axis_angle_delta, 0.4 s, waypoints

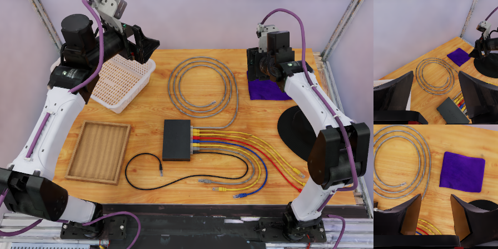R 475 -214 206, 76 12 -64, 17 -99 2, 54. L 417 134 413, 76 -65 -8, -64 -76 9, 84. Camera -165 8 958, 50 1 -87, 1 -100 -1

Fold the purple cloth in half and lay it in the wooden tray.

right position: 4.2 -1.0 -6.0; rotation: 0.10 0.21 -0.97 5.8; gripper: 4.6
